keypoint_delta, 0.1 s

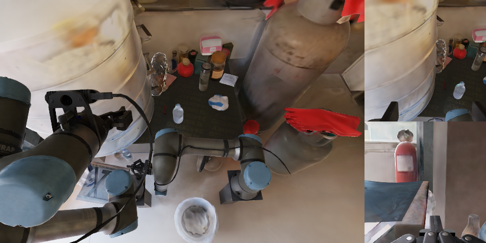R -385 1384 393, -99 1 13, 13 0 99, 0. L -197 429 269, -7 62 78, 100 1 8, 88. Camera 1600, 0 87 48, 100 0 0

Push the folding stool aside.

R500500498499500495500500504 L500500500
